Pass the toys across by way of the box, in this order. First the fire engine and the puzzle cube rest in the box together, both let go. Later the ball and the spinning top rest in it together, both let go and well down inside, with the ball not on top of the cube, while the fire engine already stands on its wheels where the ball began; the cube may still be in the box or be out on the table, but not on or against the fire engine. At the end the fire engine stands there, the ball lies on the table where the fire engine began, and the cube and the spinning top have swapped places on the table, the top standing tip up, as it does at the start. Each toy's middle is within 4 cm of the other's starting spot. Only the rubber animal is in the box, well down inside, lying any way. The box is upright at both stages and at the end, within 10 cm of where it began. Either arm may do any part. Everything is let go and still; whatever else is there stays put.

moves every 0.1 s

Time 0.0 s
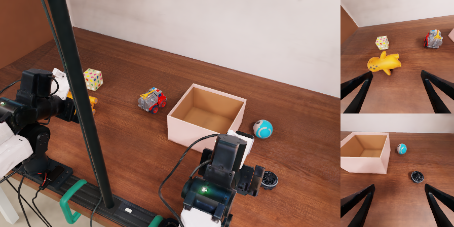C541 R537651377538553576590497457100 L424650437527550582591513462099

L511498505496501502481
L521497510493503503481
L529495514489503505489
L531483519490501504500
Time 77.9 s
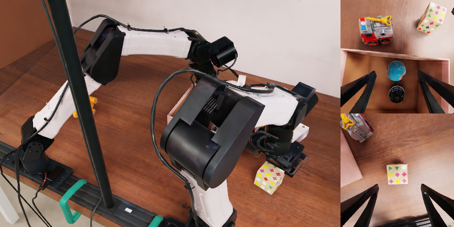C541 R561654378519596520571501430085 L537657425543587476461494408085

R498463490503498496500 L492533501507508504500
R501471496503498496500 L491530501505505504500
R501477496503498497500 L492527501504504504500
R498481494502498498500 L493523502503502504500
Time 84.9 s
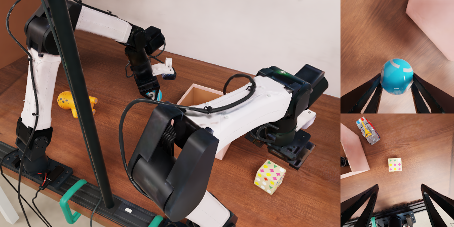C541 R558637371524593526572500431085 L481665460524597506527499404049

L497512503500497501490
L497510502500497501490
L498508503
L498507503
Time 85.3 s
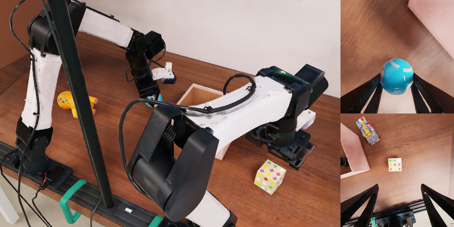C541 R558637371524593526572500431085 L481669460524597506527499404049

L498507503
L498507502
L498504503
L498501502
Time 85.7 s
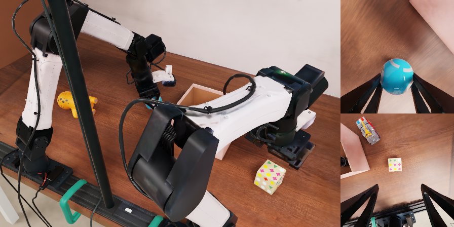C541 R558637371524593526572500431085 L481671460523597505527499404049

L498499503
L499498503
L499498503
L499498503
L499498503
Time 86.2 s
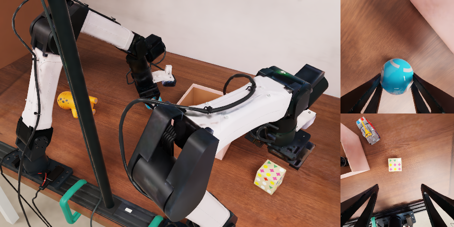C541 R558637371524593526572500431085 L481672460523597506528499404049

L499498503
L499498502
L500498502
L500498502
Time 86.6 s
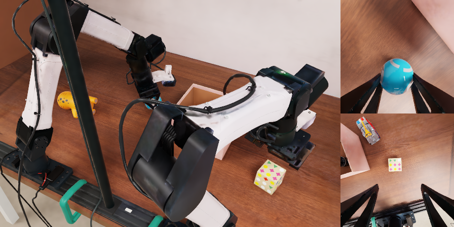C541 R558637371524593526572500431085 L481672460523597506529499404049

L500498502
L500498502
L500498502
L500498501
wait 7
L501499501500500499540
L501499501500500499540
L501499500500500499531
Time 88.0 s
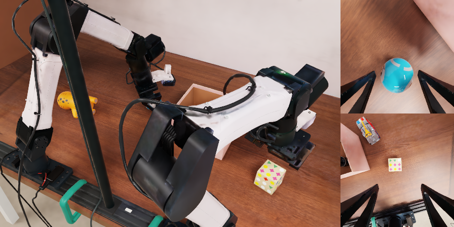C541 R558637371524593526572500431085 L480672461523597506529499404087

hold
hold
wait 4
L503488501500504500500
L505477503500508501500
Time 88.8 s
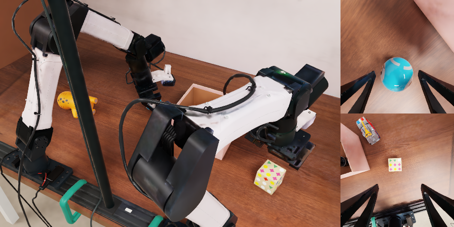C541 R558637371524593526572500431085 L480671460522598504529498404088

L511459502501514500500
L517447502503518499500
L524444492503522499500
L531444485504524498500
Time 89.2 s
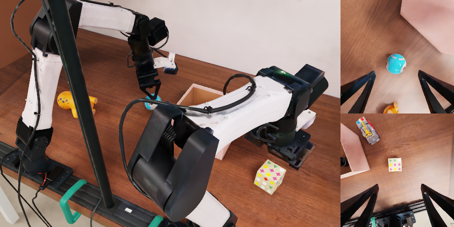C541 R558637371524593526572500431085 L482656459519598500515497401088

L539455477503524498500
L540468473502522499500
L535482474501519500500
L534496473500518502500
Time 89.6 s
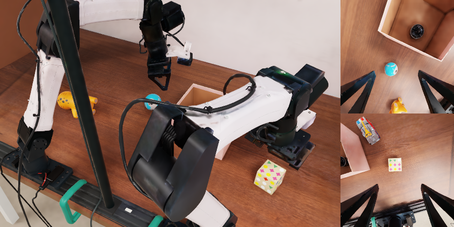C541 R558637371524593526572500431085 L494642452521598499494501400088

L535502472499518503500
L535503472499517503500
L536503471500518503500
L535504472500517503500
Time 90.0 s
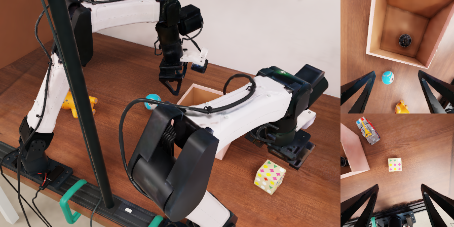C541 R558637371524593526572500431085 L504641443519598495477500403088

L533505475500516502500
L525507481500512502500
L519512485500510502500
L516515487500510503500
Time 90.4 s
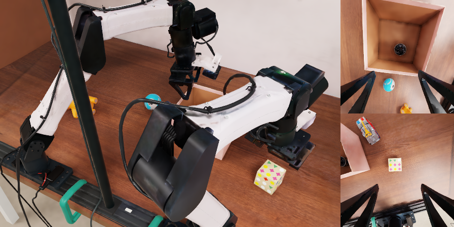C541 R558637371524593526572500431085 L512641438518598494466500406088

L515517487499510503500
L514517487499509503500
L511515489499508503500
L510513489500507502500
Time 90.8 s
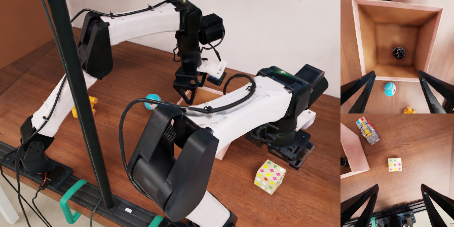C541 R558637371524593526572500431085 L515643436516598493460500408088

L510513489500507502500
L510513489499507502500
L511515490499507502500
L507514491499506503500
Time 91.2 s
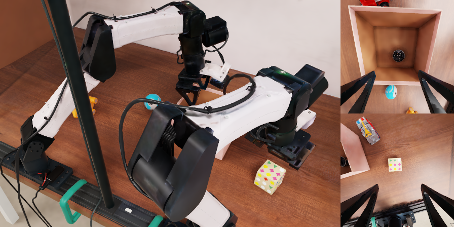C541 R558637371524593526572500431085 L517645434516598492457500410088

L505512492499504503500
L504509493499504502500
L504509494499503502500
L503509494499503502500
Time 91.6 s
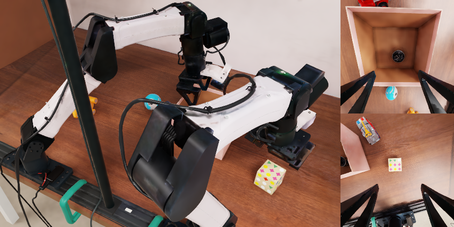C541 R558637371524593526572500431085 L517645434516598492456500410088

L503509493499503502500
L502508494499503502500
L502506496
L501502498
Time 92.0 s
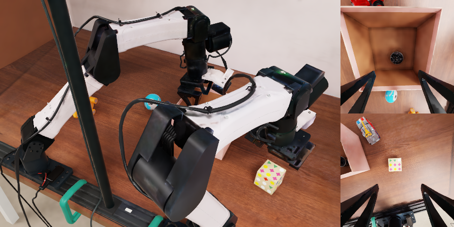C541 R558637371524593526572500431085 L518648432513599491453498412088

hold
hold
hold
L499508499500500500493
L498518499500500500493
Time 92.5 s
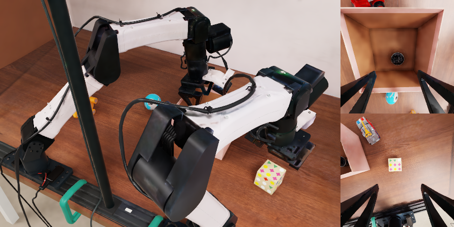C541 R558637371524593526572500431085 L519650433514599491453499412083

L495529497
L493529497
L494521498
L495514499
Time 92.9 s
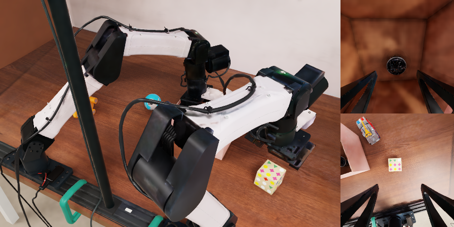C541 R558637371524593526572500431085 L518665432511599489453496412082

L496508499502500497500
L497498499502499497500
L497496500
L499495501502499497500
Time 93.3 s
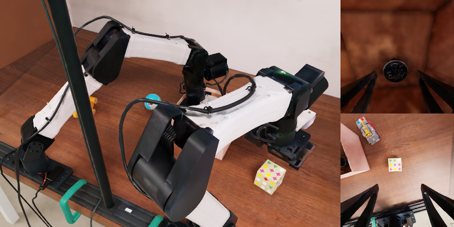C541 R558637371524593526572500431085 L518671432512599490453496412082

L499496501
L498496500
L499496501
L499498501
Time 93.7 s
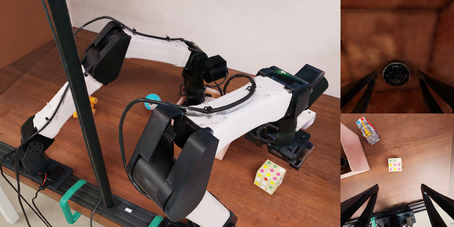C541 R558637371524593526572500431085 L518673432513599490453497412082

L498500501
L497502500
L496500499
L496499500
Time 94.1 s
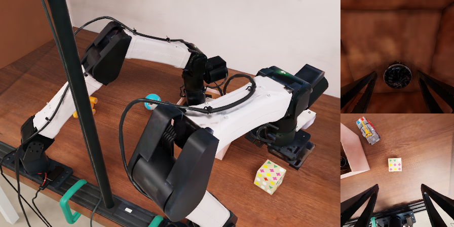C541 R558637371524593526572500431085 L519674432514599490453498412082

L496498500
L496497500
L496498500
L496497500
L498496500
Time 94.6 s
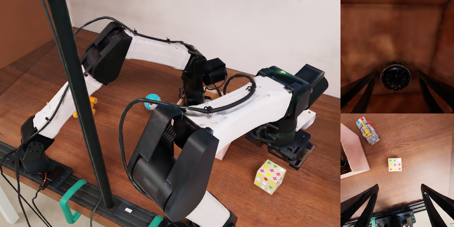C541 R558637371524593526572500431085 L518675432512599490453497412082

L500493501
L501492502
L501492502
L501495501
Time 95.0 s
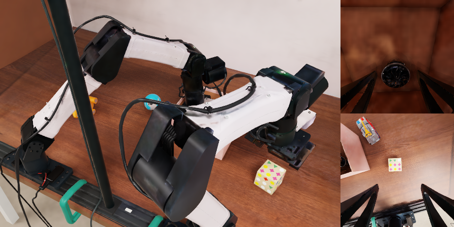C541 R558637371524593526572500431085 L518673432514599491453498412082

L500498501
hold
hold
hold
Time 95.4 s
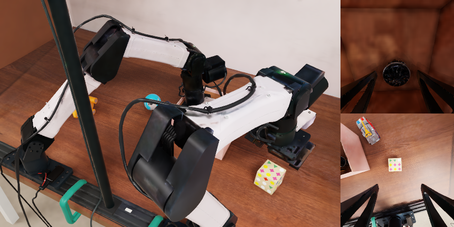C541 R558637371524593526572500431085 L518673432514599491454499411082

hold
L499501500500500501460
L499501500500501501460
L500501500500501500460
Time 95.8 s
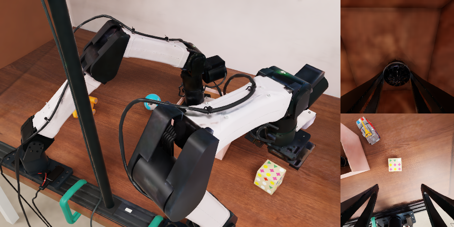C541 R558637371524593526572500431085 L518673432514599492454499411050

L500501499500501500460
L500501499499501500460
L500501499499500500460
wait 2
L503489501500498500490
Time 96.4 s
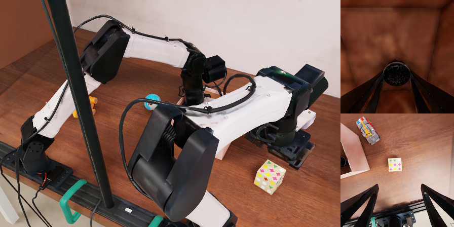C541 R558637371524593526572500431085 L517673432513599491454498411050

L506477502500495500490
L509457503500490499490
L512444505501486497490
L510437505502482496490
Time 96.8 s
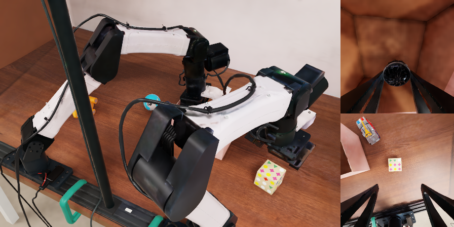C541 R558637371524593526572500431085 L517660431511599491461496408050

L509434505502480496490
L496438512503480496490
L486448519503480496490
L471476524501481499490
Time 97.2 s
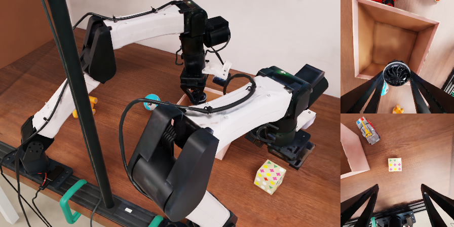C541 R558637371524593526572500431085 L515642432514599493476497403050

L466485531502482498490
L460491534502483499490
L471496524502488500490
L472502522501489500490
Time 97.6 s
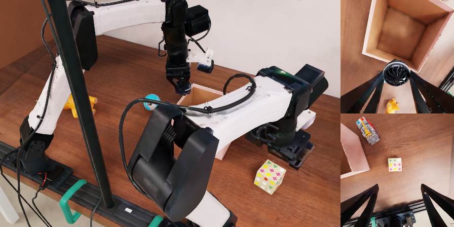C541 R558637371524593526572500431085 L505639440516599497491498400050

L470506523501489500490
L462506528501487500490
L472501524501490500490
L472501523501490500490
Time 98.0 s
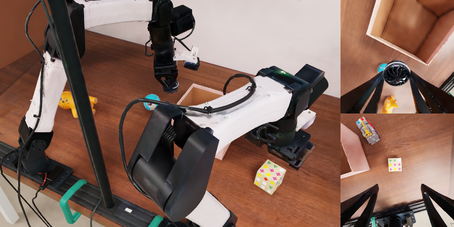C541 R558637371524593526572500431085 L495642446515599498500498400050

L470503523501489500490
L463506527501487500490
L472502523502490499490
L472502522502490499490
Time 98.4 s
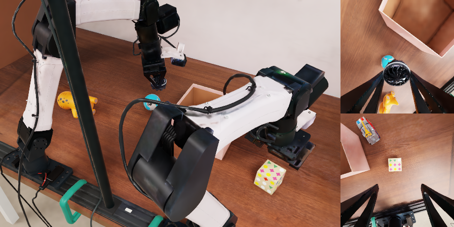C541 R558637371524593526572500431085 L486644452515599499511498401050

L470504523502490500490
L462506527501488500490
L471504522501490500490
L471504521501491500490
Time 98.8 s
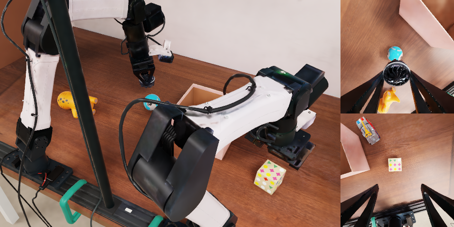C541 R558637371524593526572500431085 L476646458515599501521498402050

L470504522502491500490
L463506526501489500490
L471503521501492500490
L471504520501492500490
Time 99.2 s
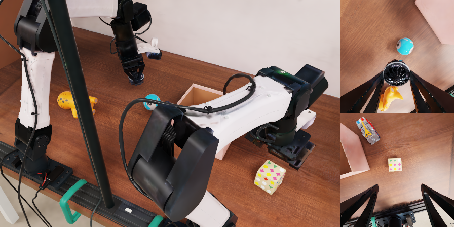C541 R558637371524593526572500431085 L467648464515599502532497405050

L469504522502492499490
L462506526502490500490
L471504520501493500490
L472504518501493500490
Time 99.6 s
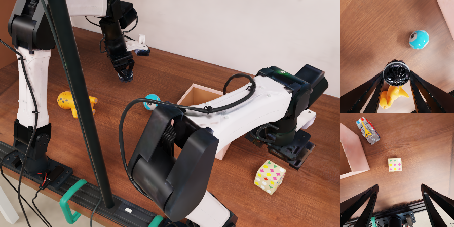C541 R558637371524593526572500431085 L457650471515599504541498409050

L470506520501492500490
L462508525501490500490
L471506519501492500490
L471508518500493500490
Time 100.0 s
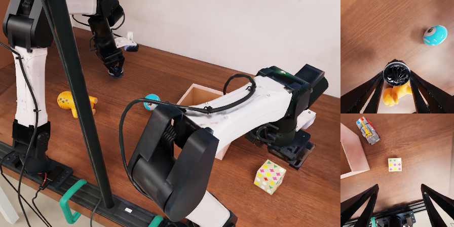C541 R558637371524593526572500431085 L448650477515599507549499413050

L469511519499492500490
L462513525499490500490
L471513519499493500490
L473517519498493500490
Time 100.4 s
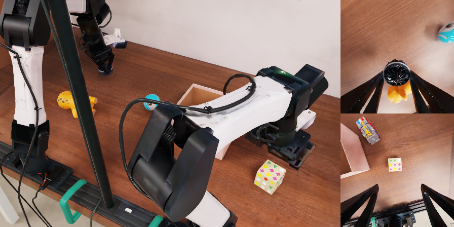C541 R558637371524593526572500431085 L438651482514599510558500418050

L471518522498492500490
L464520527498490500490
L473515523499493500490
L476517523501492500490
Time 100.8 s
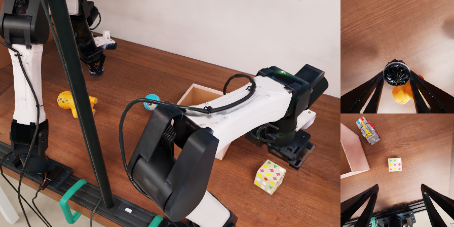C541 R558637371524593526572500431085 L429656487512599509565499424050

L478521523501492500490
L474526522500490500490
L477524516498491500490
L485524511498494500490
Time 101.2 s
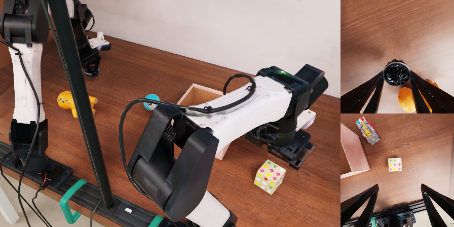C541 R558637371524593526572500431085 L423660492512599511570500429050

L492525507499496500490
L494526505498496500490
L494528499496496500490
L494528499495496500490
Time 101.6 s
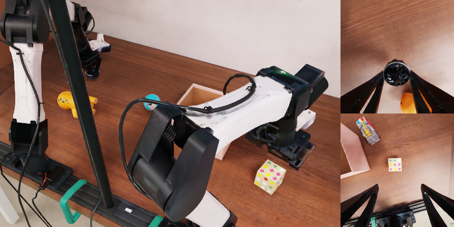C541 R558637371524593526572500431085 L423664494512598514571501429050

L494527498496497501490
L493525499496497501490
L493525498496497501490
L493525498496497501490
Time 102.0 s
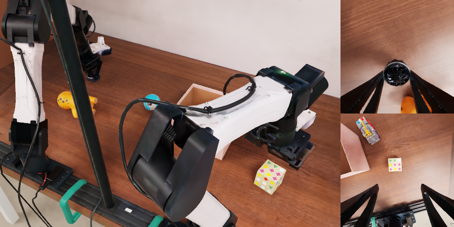C541 R558637371524593526572500431085 L423667495513598514571501430050

L493523498496497501490
L493520497496497501490
L493517498496497501490
L493516498496497501490
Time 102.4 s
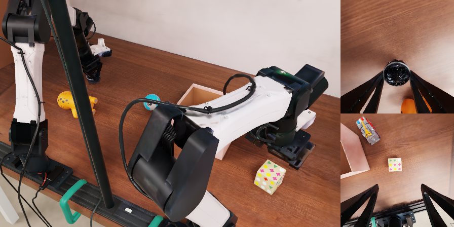C541 R558637371524593526572500431085 L423668494513598514571501430050

L493516498496497501490
L493516498496497501490
L494513499497497500490
L495506500
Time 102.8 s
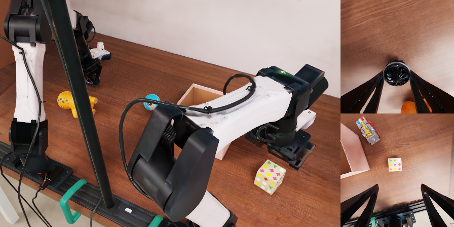C541 R558637371524593526572500431085 L422672494512599511573499431050

L497502500
hold
hold
hold
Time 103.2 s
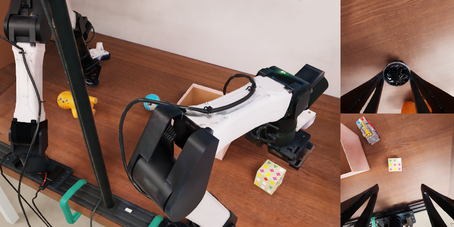C541 R558637371524593526572500431085 L421672494512599511573499432050

hold
hold
L500500500500500500532
L500500500500500500532
L500500500500500500526
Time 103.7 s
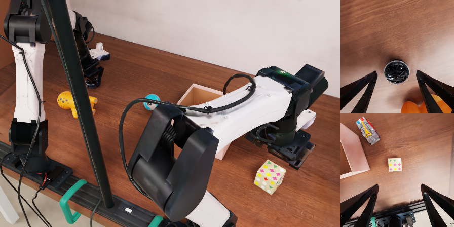C541 R558637371524593526572500431085 L421672494512599511573499432081

hold
hold
hold
L501491503500504500500
L501482506501509499500
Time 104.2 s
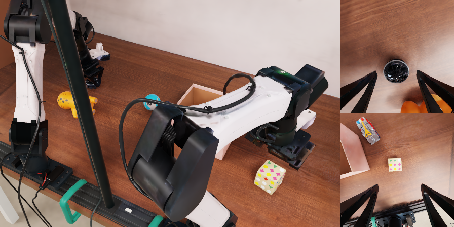C541 R558637371524593526572500431085 L421672493512599509573498431081

L502467508503515498500
L503454513506520497500
L505446511508524495500
L506439512510527494500
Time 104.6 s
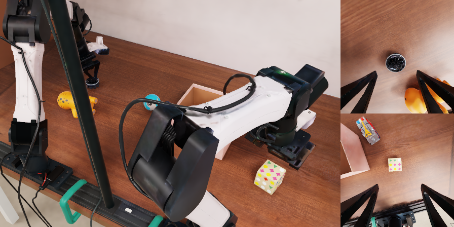C541 R558637371524593526572500431085 L420663493514599504561495421081

L506435505510528493500
L506431501512529493500
L507438489513528493500
L507445479513527493500
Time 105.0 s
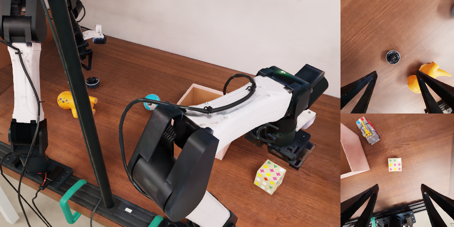C541 R558637371524593526572500431085 L420649490520598504540496408081

L506456478511522493500
L505471468508522494500
L505482462506523494500
L505485466506520495500
